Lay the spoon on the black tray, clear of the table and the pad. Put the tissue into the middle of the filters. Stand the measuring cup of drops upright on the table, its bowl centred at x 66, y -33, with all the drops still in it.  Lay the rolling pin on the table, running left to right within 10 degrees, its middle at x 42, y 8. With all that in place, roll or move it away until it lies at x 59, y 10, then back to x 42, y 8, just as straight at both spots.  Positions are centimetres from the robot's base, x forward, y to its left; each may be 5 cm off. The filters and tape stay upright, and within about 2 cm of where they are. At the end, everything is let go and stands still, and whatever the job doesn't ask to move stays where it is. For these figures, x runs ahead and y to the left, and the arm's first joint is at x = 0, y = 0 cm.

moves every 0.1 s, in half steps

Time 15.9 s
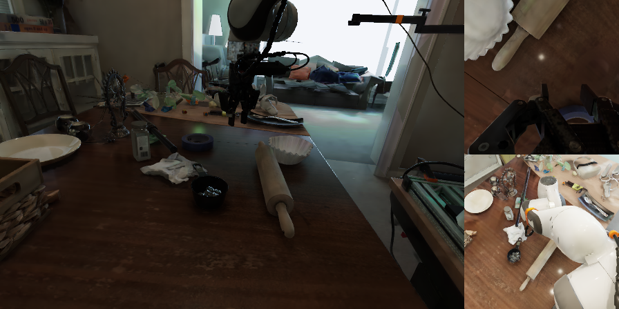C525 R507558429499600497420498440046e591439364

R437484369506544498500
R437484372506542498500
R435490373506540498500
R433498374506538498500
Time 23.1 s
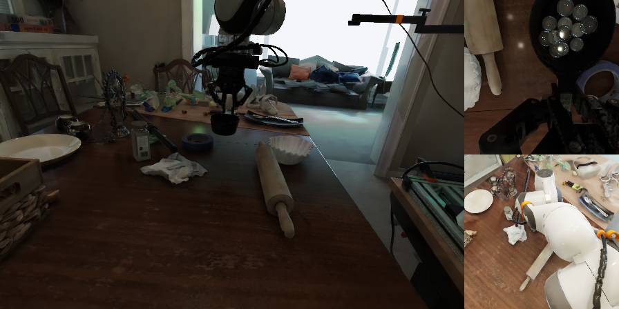C525 R501555438497600500401497512023e586444364

R536502663498568494490
R537502664498564494490
R535500665498562494490
R532504658500554493490
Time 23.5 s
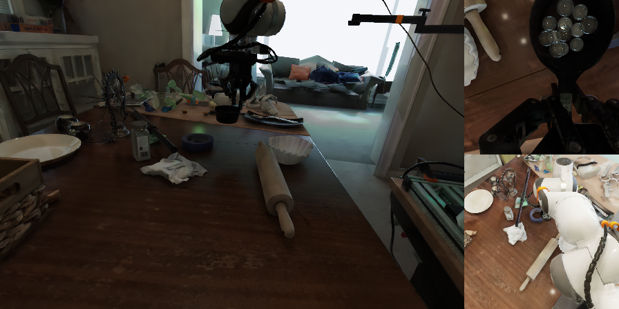C525 R509554466497600500411498545023e583452376

R530508650500548493490
R522528619500538493490
R516546595498528494490
R508570557498518494490
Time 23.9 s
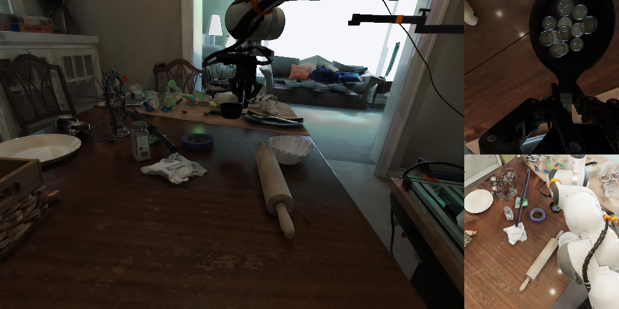C525 R515558484498600500419498559023e581462387

R502586532500512496490
R497590509500510496490
R495588503501508497490
R494570502502506499490
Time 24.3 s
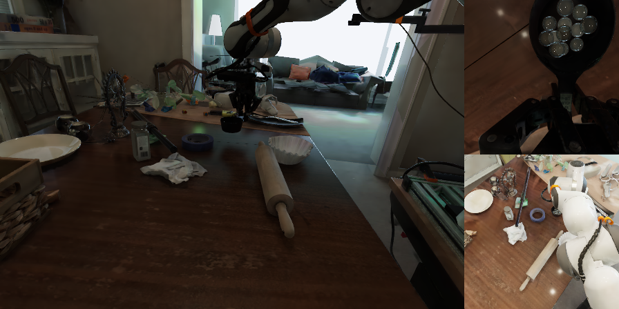C525 R516572486500600499420500560023e579469390

R495552503502506499490
R496538505503506501490
R498528504503506501490
R498516504503506501490
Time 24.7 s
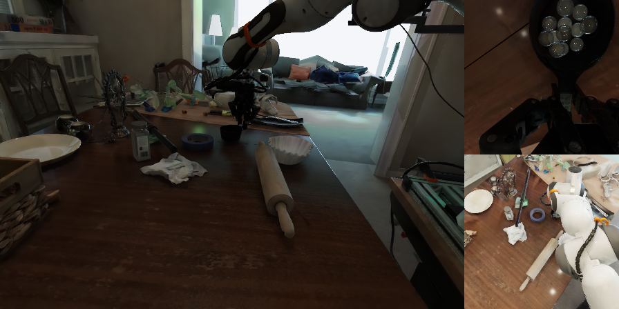C525 R516579486500600500420500560023e578472391

R498508504500506500490
R499502503500506500490
R499500503500506500490
R499500503500506500490
R499500503500506500490
R499500503500506500490
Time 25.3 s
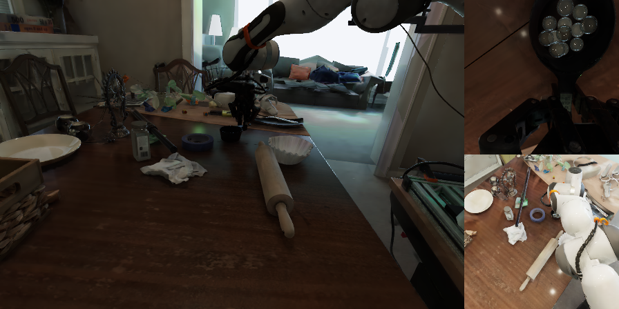C525 R516579486500600500421500561023e577473391

hold
hold
hold
hold
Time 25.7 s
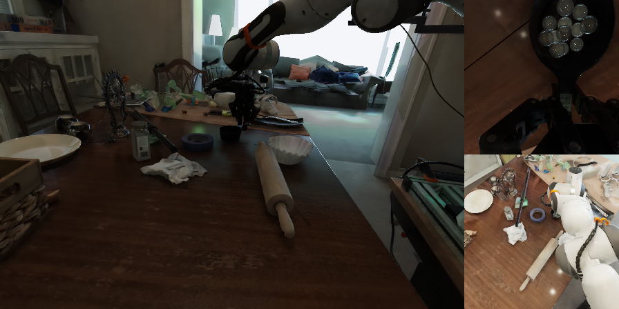C525 R516580486500600500422500563023e578473391

hold
hold
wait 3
R503500501502500499525
R503498501502500499525
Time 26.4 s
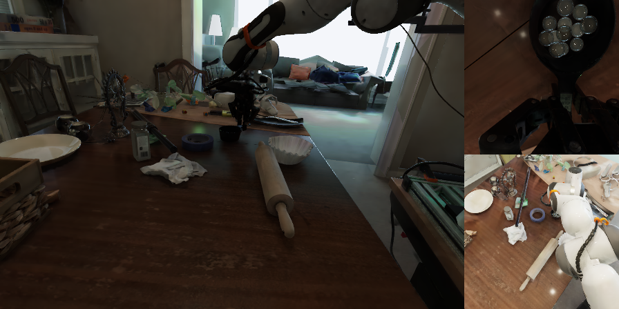C525 R515580486500600500422500563027e578473392

R502478499502500499525
R502460499502500499517
R503420501502500499508
R507386496
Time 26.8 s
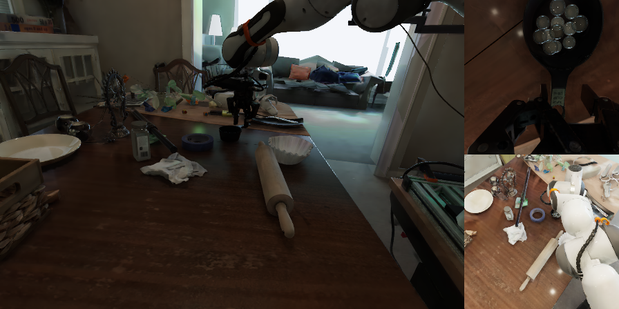C525 R514575488499600501422498563048e578472391

R505374478498498497540
R502374458496498498540
R487406420495490496538
R475438390497482495528
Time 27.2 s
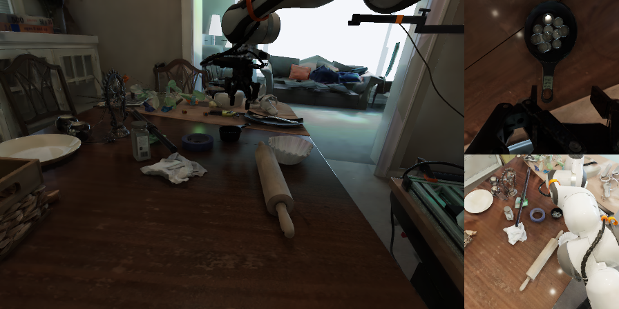C525 R511560486498600502421497561069e580465389

R463470355497470495519
R456488328497460495510
R454494318497450495500
R453494316499442498500
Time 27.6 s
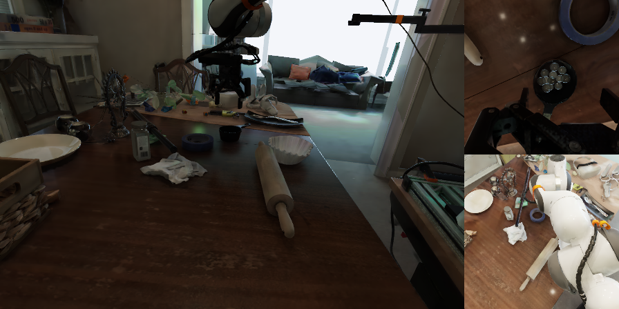C525 R499556463500600501411500546088e578459377

R455492320497436499500
R459490322497434499500
R458490325497432499500
R458490327498432501500
